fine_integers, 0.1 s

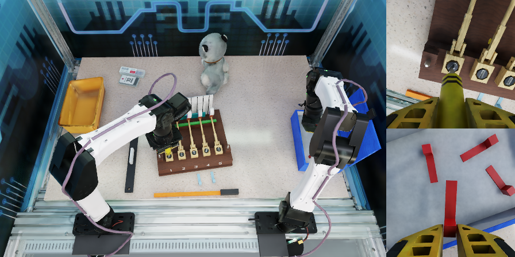R 319 -433 104, -15 -26 -96, -92 39 4, 9. L 223 93 139, 3 -2 -100, 42 -91 3, 21. Camera -173 7 956, 50 0 -87, -1 -100 0
31856,-43276,10417,15917,-23834,1918,896,22295,9263,13874,30422,6717,372,2063

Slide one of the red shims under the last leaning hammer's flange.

31059,-40350,11444,19427,-22129,2864,0,22295,9262,13874,30437,6713,371,0
